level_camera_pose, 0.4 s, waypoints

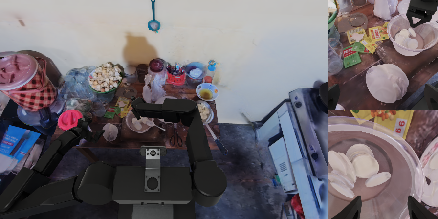R -114 1101 612, 11 98 13, 82 -17 55, 54. L -359 991 474, 49 57 66, 80 0 -60, 99. Camera 1219, 1 86 51, 100 -1 0
R472775403511598513582483555054 L410748369549557566580500440099

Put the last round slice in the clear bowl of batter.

R486760412503599515599495516054
